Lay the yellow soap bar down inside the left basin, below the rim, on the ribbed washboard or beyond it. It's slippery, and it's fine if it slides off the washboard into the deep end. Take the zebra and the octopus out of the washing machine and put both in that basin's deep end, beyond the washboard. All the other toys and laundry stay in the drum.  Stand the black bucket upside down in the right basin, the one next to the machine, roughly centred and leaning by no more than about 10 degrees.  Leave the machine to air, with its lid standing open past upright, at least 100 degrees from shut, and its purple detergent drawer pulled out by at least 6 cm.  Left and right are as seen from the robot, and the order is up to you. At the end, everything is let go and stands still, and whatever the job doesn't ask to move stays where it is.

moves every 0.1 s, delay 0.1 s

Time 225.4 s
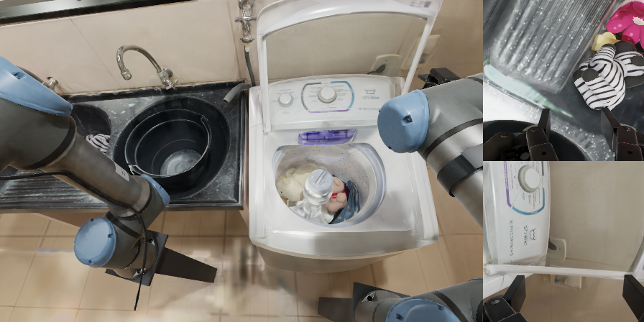C561 R586631358504547588502412547088 L311660375493600504454493589050

R464577512501500499500 L596490491499524497500
R465577511503500499500 L596494491498522498500
R464575517507500500500 L596501490497516499500
R464573524510500501500 L595504490496512500500
R470574526509500501500 L594510488496503502500
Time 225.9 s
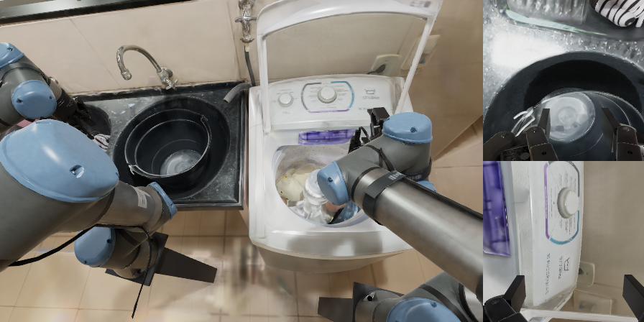C561 R570666365504542591502409542088 L354657371498600503487497599050

R476578523506500500500 L594512487496498503500
R483582518505500499500 L590516489497489506500
R484583515506500499500 L586518492498483509500
R486579512510500499500 L577522496502477511500
R486575512513500499500 L571524497505474511500
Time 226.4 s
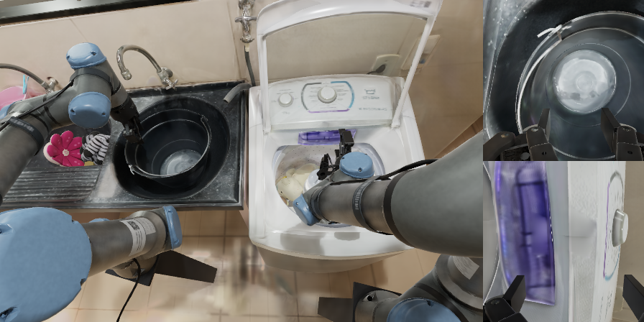C561 R560702375504530595502405530088 L395664367489599497474500597050

R488556522518500498500 L565530497509472510500
R490539532520500498500 L564535496511471510500
R495516533517500499500 L560542490514472509500
R499506525512500499500 L558545485515473508500
R501498519509500500500 L545539482513478505500
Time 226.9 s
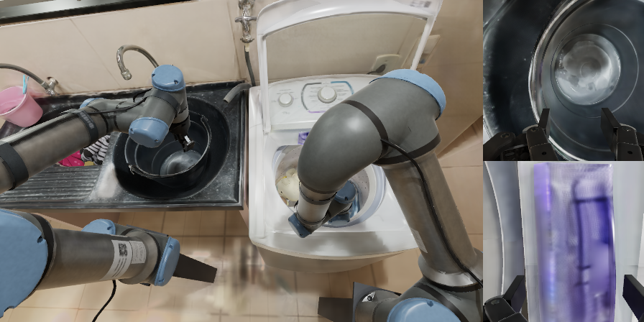C561 R555721386504505600500400505088 L425680364474596505437479575050

R501498518509500499500 L533531484510484503500
R501499511505500500500 L515515491506492502500
R501500505 L506507496503497501500
hold
hold
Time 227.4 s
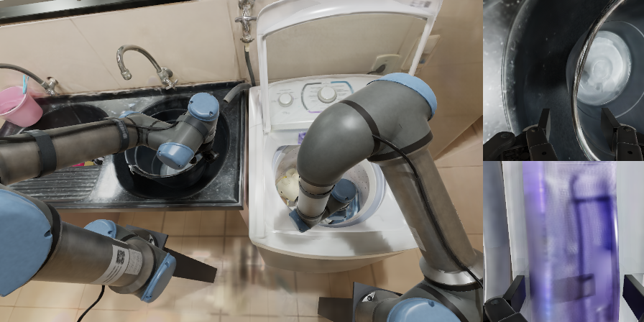C561 R555721392504496600500400496088 L436690359468594510426468559050

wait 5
R500500501
R500500502
R500499502
hold
R500500501
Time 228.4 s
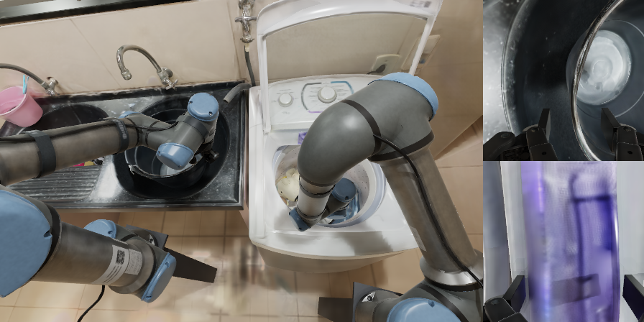C561 R555720392504496600500400496088 L436690359468594511426468559050

R500501501
R500501502
hold
R500501501
R500501501
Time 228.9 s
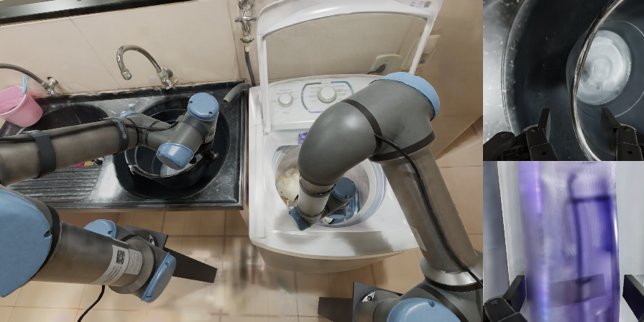C561 R555720393504496600500400496088 L436690359468594511426468559050

hold
R500500502
R500500500
hold
R500499499
hold
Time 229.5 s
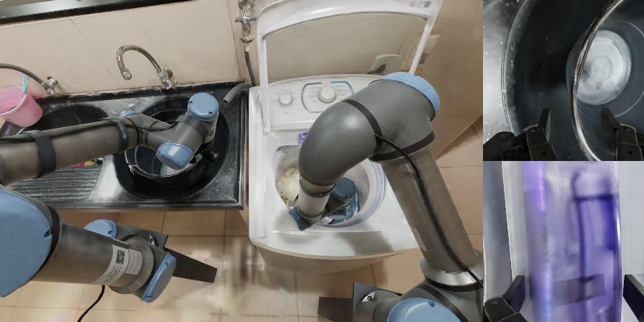C561 R555721392504496600500400496088 L436690359468594511426468559050

R499498501
R499498500
R499498500
R499497500
R499497500
R500496500
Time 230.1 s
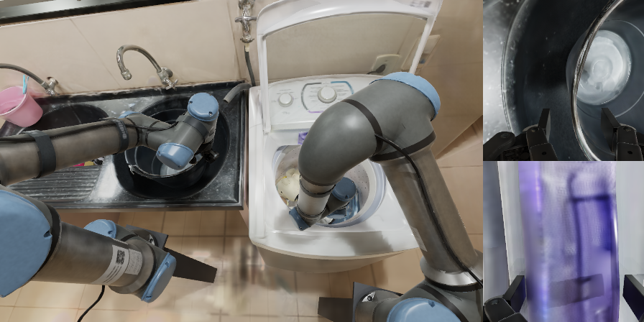C561 R555720393504496600500400496088 L436690359468594511426468559050

R500497500
R499497500
R499497500
R499496500
R500495501
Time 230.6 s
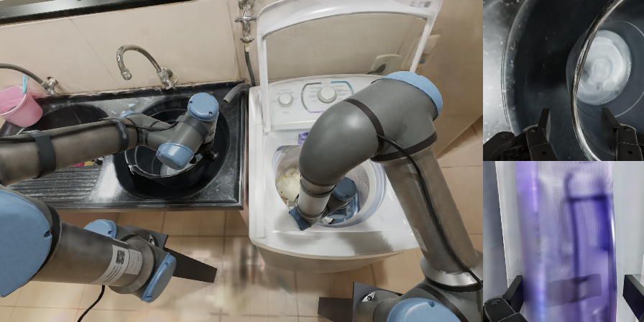C561 R555720392504496600500400496088 L436690359468594511426468559050

R500500500
R500500500500500500500
hold
hold
hold
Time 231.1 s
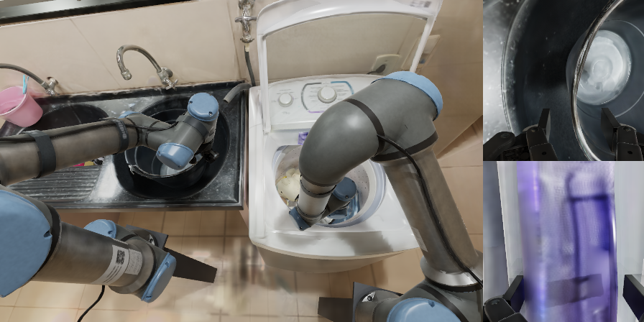C561 R555720392504497600499400497088 L436690359468594511426468559050

hold
R500498500
R500498500
R500498500
R500497501
R500497501
R500497499499501501500
R500497498498501501500
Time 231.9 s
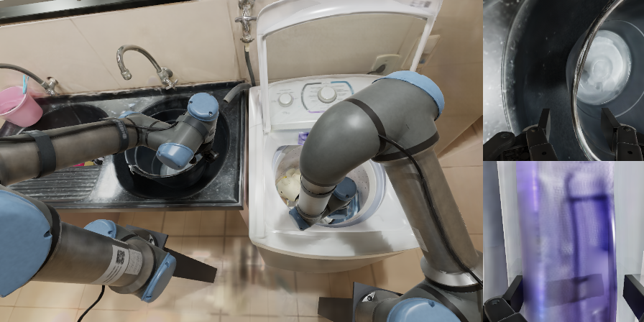C561 R555720392504497600499400497088 L436690359468594511426468559050

R500498493495500501500
R499498491493500501500
R499498488492500501500
R499498488494501500500
R499498489496500500500
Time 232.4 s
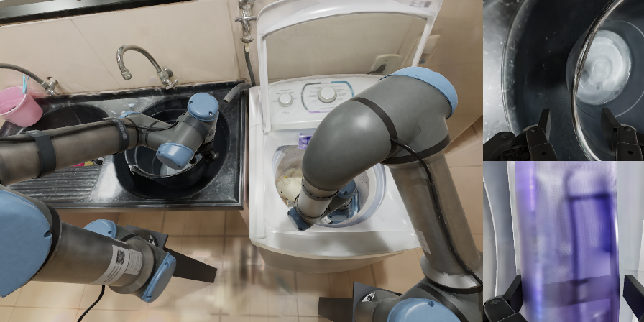C561 R555720388504507600500400507088 L436690359468594511426468559050

R499498490497500501500
R499498492496500501500
R499498492497500501500
R499498494497500500500
R499498495
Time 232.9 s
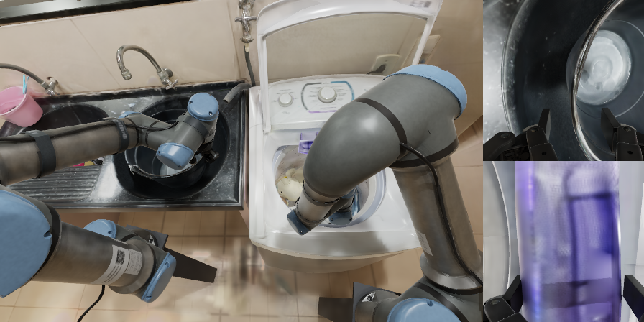C561 R555720383504514599500401514088 L436690359468594511426468559050

R499498496498500500500
R499498495498500501500
R499498495
R499498496499500501500
R499498497499500500500
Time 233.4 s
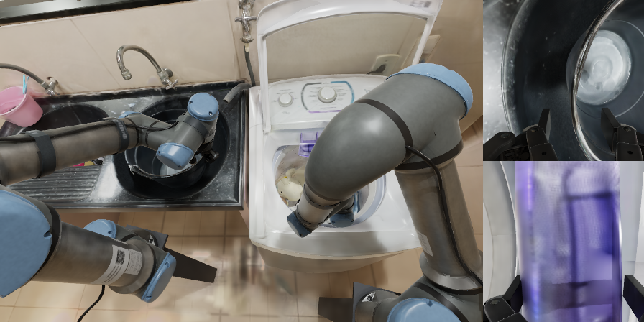C561 R555720380504518598501402518088 L436690359468594511426468559050

R499498497
R499498497499500500500
R499498498
R499498498499500501500
R499498498499501501500
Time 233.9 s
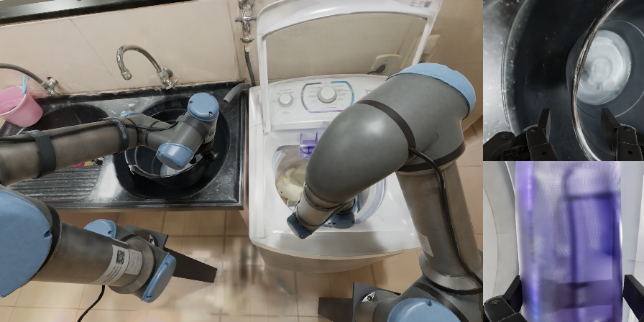C561 R555721379504520598500402520088 L436690359468594511426468559050

R499498498
R499498499499500500500
R499498499
R499498498
R499498498499500500500
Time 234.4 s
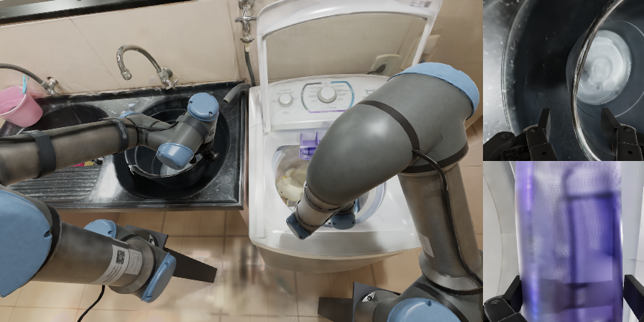C561 R555721378504522597500402522088 L436690359468594511426468559050

R499498498
R499498499
R499498499
hold
hold
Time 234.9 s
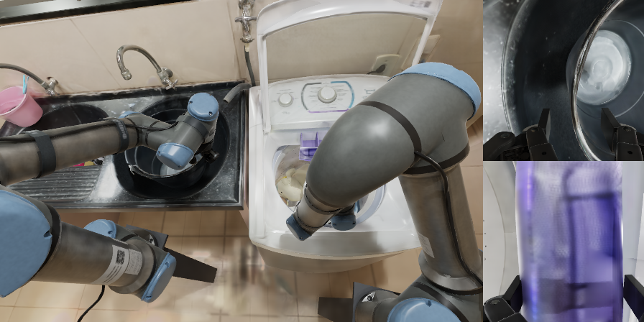C561 R555721376504524597500403524088 L436690359468594511426468559050

R499498501
R499498501
R500500500
hold
R500501500
R500502500
R500503500
R500503500
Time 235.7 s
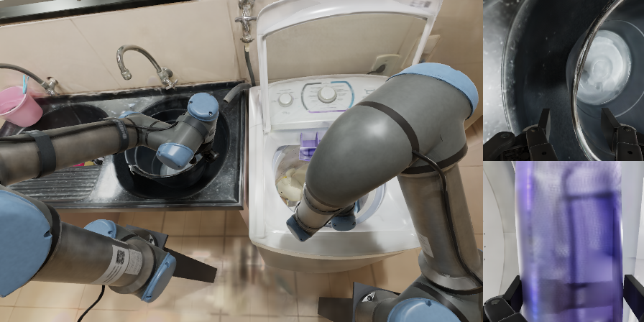C561 R555721376504523597501403523088 L436690359468594511426468559050

R500503499
R500502499
R500502499
R500502499
hold
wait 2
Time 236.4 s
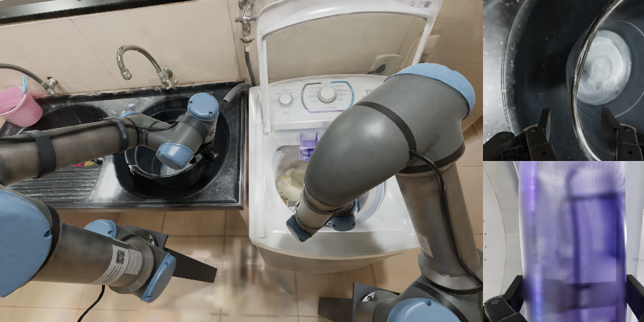C561 R555721376504523597500403523088 L436690359468594511426468559050

hold
R500500492 L496512502
R500501485 L492524504
R500492476497500500500 L489532505
R500484474494500500500 L489531504499500500500
R499464478491500501500 L490529503
R498451485490500501500 L490528502
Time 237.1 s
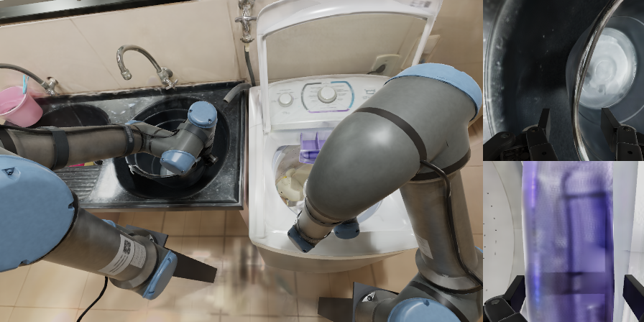C561 R555718368504528596500404528088 L432700361469594511426469559050

R499437491490501501500 L494517501500500500460
R499434491491500501500 L497508500499500500460
R498430493493500501500 L500501500500500500460
R498430492493500501500 L500501500500500500467
R499441495495500501500 L500500500500500500484
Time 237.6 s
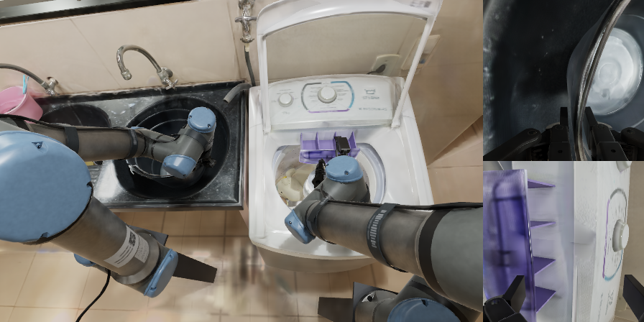C561 R554691363504542591501409542088 L430705362469594510426469559013

R499453495496500501500 L499501499499500500490
R500476498 L500501499499500500493
R500488499 L500500500500500500493
L500500500500500500493
hold
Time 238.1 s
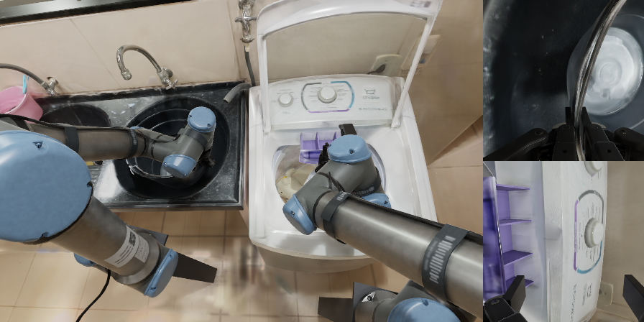C561 R554676361504546589501411546088 L430706362469595510426469559007

R490500504498498501500 L499486500500499498493
R480501508497497503500 L498471501500499495493
R464503514495494506500 L495453505500495485493
R457503515494493507500 L494446509499493477493
R450503516492492508495 L493450516495486474493
R450503515492492508495 L494459522491482476493
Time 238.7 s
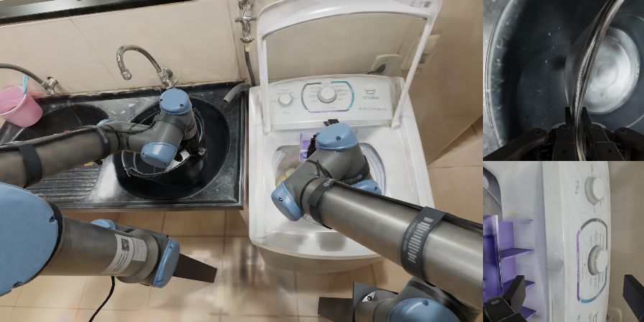C561 R541676366494552585504415552088 L429690363488599506417487554007

R447503514491492509492 L491467527490479477493
R447503513491492508500 L488469526491479477493
R447503512490492508495 L484472524493479476493
R447503510491492509500 L481473523494479476493
R447503508490492509495 L475475521495481474493
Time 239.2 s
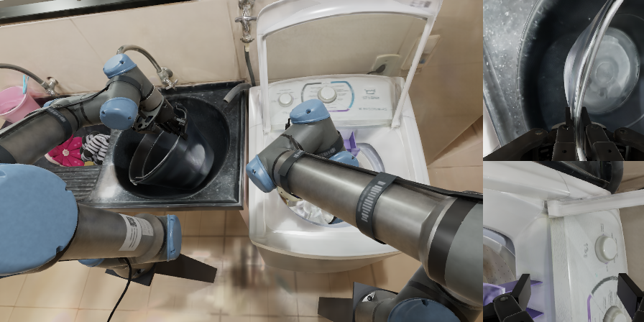C561 R517678372476562575507424565079 L424675373526596493407527524007

R447504507489493509500 L471476519496483473493
R446505506488492509494 L465479515497487470493
R446505504487492510500 L462482511498490469493
R447506502486492510494 L457486508499495468493
R447507502485493509500 L455489506500498468493
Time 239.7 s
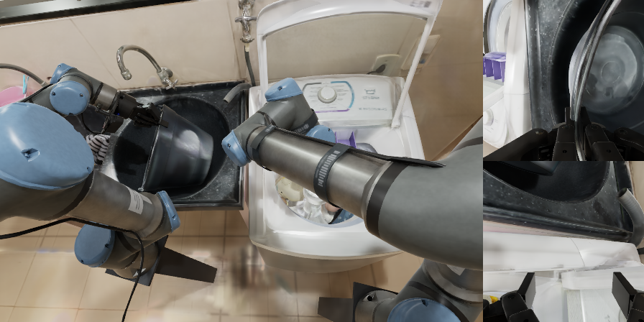C561 R493679375458569559508438578072 L409666379567574497426567502007

R447510500483493509495 L454494507500500468493
R447512498482493509500 L454498508500500468493
R450517494479494509500 L454504509499500467493
R451521492477495509500 L454508509500500467493
R458526489475496508500 L459516508499500469493
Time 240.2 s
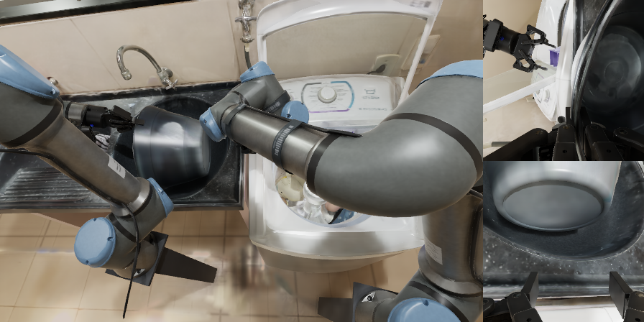C561 R468685373442575533506464593067 L389664382595531497469595501007

R462529488475496507500 L463521506500500472493
R474526488479497504500 L472525503499500476493
R481522490482498503500 L477525502500499479493
R492512494490500501500 L488516500499500488493
R497506499496500501500 L494507500500500495493
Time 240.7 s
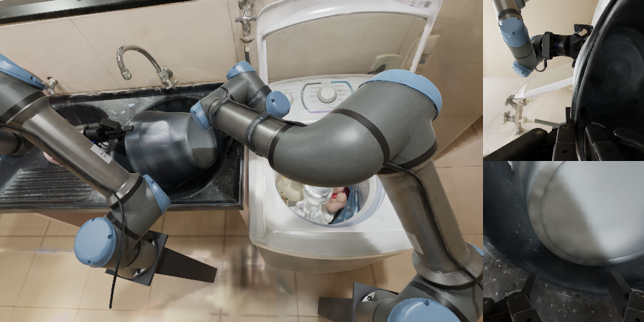C561 R454696368435576504503497600067 L375674385600492498508600500007

hold
hold
hold
hold
R495506506 L493505500
R489512512 L486510500
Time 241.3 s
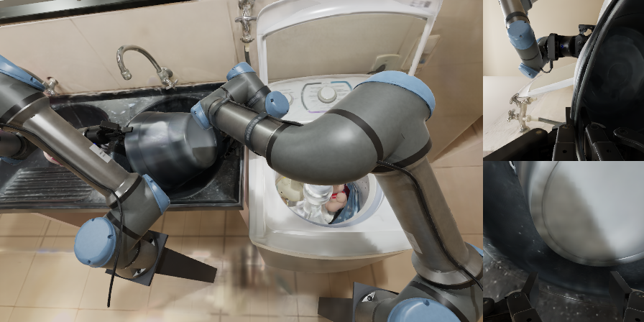C561 R454697368435576503503499600067 L374675384599489498511599500007

R485518516 L479513500500500502493
R485519516 L478512500500500503493
R485519515 L478511500500500505493
R484520516 L478511501500500507493
R484520515 L478512501500500508493
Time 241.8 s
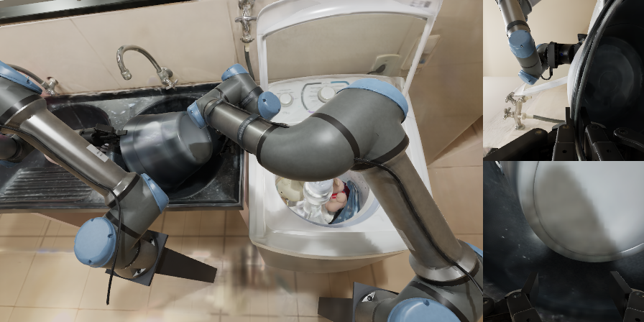C561 R448704375434575503503499600067 L365679385600493497507600500008

R484520516 L477512501501500508493
R484520514 L477513501501499508491
R484521513 L478514501501499508490
R483520509 L479515501500500509489
R483519507 L479514501501500510487
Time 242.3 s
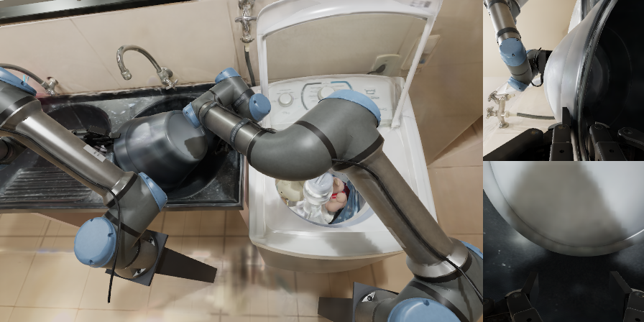C561 R441712382434575503503499600067 L356685385600505498495600500014

R483519505 L486509501500500507486
R483519504 L493504500501500503485
R483519503 L499501500500500500484
R483519503 L500501500500500500484
R490513502
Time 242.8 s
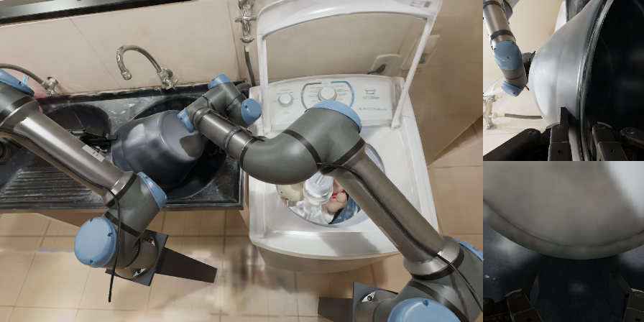C561 R433720385434575503503499600067 L351687385599512498488599500017

R496507500
R500502499
hold
hold
hold
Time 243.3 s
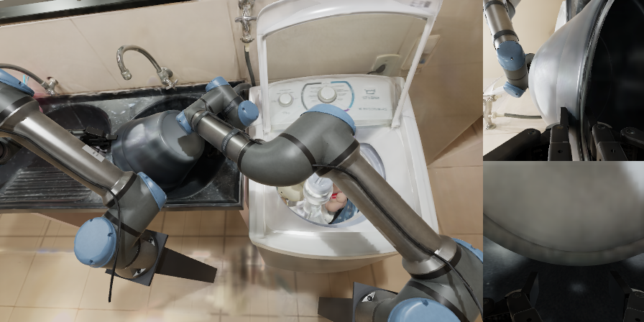C561 R431722385434575503503499600067 L351687385599512498488599500017

hold
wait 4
L500501500500500500520
L500501500500500500520
L500501500500500500520
L500500500500500500511
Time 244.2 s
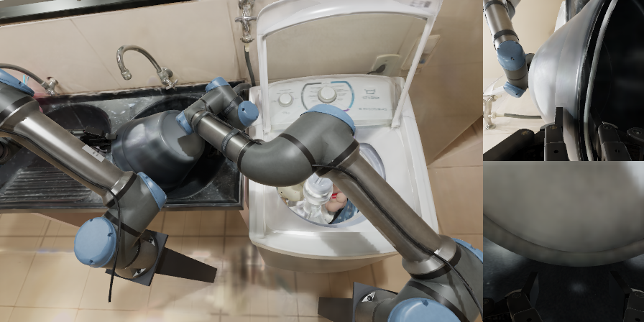C561 R431723385435576503503499600067 L351687385599512498488599500031

hold
hold
hold
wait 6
L487499500
L475497501
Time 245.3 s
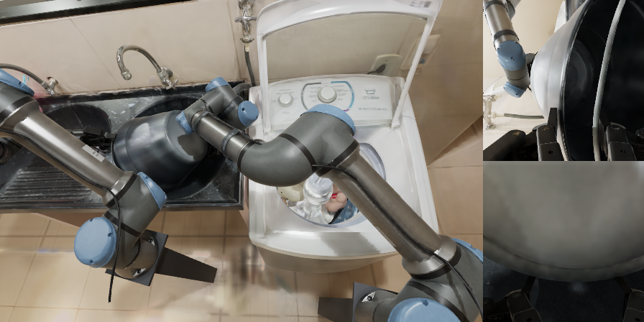C561 R431723385435576503503499600067 L351687385599512498488599500037

L464496501502501501500
L463495501503502501500
R496498500 L476494500513509507509
R492495501 L490494500522515512509
R489494501 L502493500531521517518
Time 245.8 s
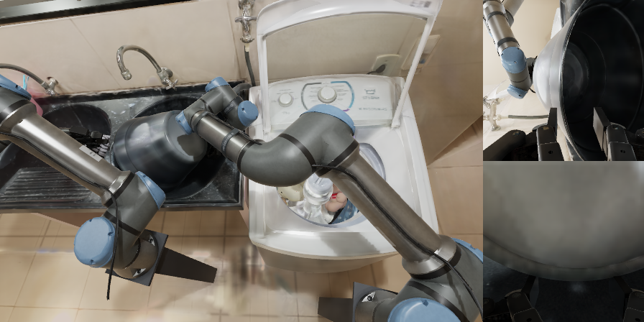C561 R430722385434575503503499600067 L338685385598517493484598510041

R490495501 L501492501532522518510
R490495501 L503492501532522518517
R490495501 L505493500531522518509
R490495501 L512496500531522518511
R490495500 L517499500532523518500
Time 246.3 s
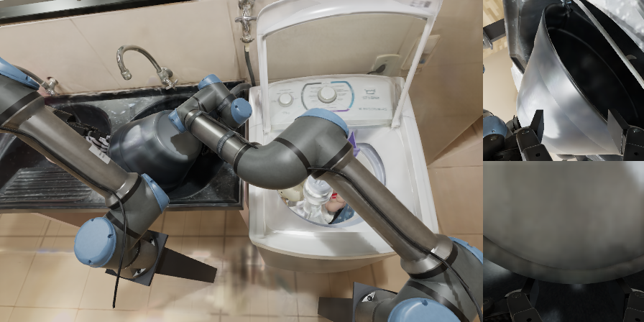C561 R425719386434575503503499600067 L340683385583551478472573562063

R494497500 L524504501532523517500
R498500500 L527506501532523517500
L531507501532522518500
L531507501532522518500
L526505502527519515500
